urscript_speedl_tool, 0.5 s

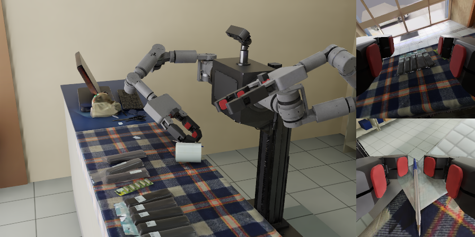R 85 753 1753, 69 58 -43, -54 1 -84, 18. L 164 437 1318, -88 36 -30, -19 31 93, 106. Camera 786, 0 34 94, 100 0 0

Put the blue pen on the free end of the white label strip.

speedl(in_tool([0.010, 0.001, -0.011, 0.00, 0.00, 0.00]), a=5) # right
rq_move(182) # right
speedl(in_tool([0.000, 0.000, 0.000, 0.00, 0.00, 0.00]), a=5) # left
rq_move(0) # left
